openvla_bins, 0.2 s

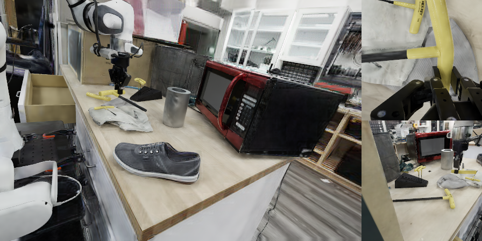R -281 -133 789, -19 91 36, -77 -37 52, 20. Camera 311, 19 -91 -37

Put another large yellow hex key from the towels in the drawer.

128 127 128 128 128 128 0
